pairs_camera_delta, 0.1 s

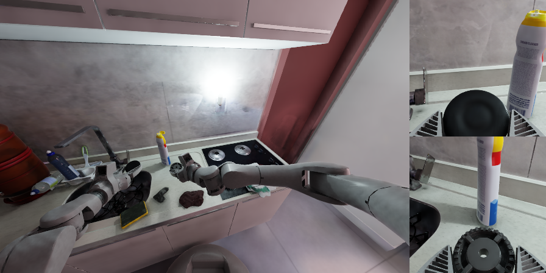R -164 186 676, -57 11 82, 74 -36 56, 72. L -393 170 620, -12 -15 98, 99 -7 11, 75. Base. Camera 660, 0 -84 -54

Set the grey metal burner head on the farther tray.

R: position x=+0 y=+0 z=+0 grip=-10 | L: position x=+0 y=+0 z=+0 rotation rx=-0.1 ry=-0.1 rz=+0.0 grip=-10 | base forward=+1 left=-9 turn_left=-1.0
